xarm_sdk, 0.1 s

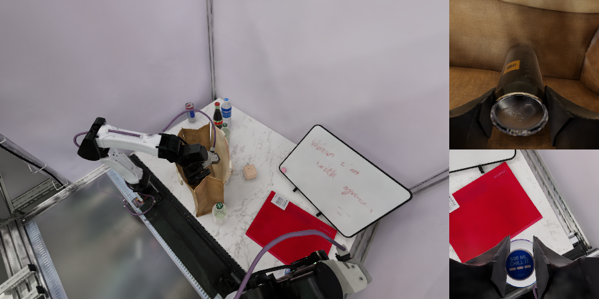R 185 -394 286, 75 -37 -55, -44 -90 0, 27. L 193 124 125, 35 -15 -93, -39 -92 0, 57. Camera -2 -240 858, 43 41 -80, 69 -72 0
right.set_servo_cartesian([185.1, -394.1, 286.3, -179.8, -56.8, -26.5])
right.set_gripper_position(268)
left.set_servo_cartesian([193.2, 123.8, 124.6, -180.0, -22.2, -23.1])
left.set_gripper_position(573)

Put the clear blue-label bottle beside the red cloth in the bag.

right.set_servo_cartesian([192.3, -395.9, 325.1, -180.0, -64.2, -25.8])
right.set_gripper_position(0)
left.set_servo_cartesian([193.2, 123.8, 124.6, -180.0, -22.1, -23.2])
left.set_gripper_position(165)
